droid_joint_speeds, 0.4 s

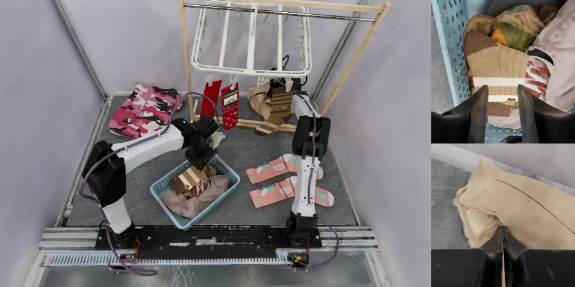R joints -5 142 123 -12 -23 -14, 662 -291 107, 81 35 -48, 39 -92 -1, 0. L joints -46 100 82 -55 0 0, 244 45 118, 19 -21 -96, -72 -69 1, 31. Camera -193 1 891, 57 -2 -82, -1 -100 2

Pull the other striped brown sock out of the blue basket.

[0.00, 0.01, 0.01, 0.00, 0.00, 0.00, 1.00, -0.03, 0.04, -0.08, 0.02, -0.10, 0.02, 0.65]
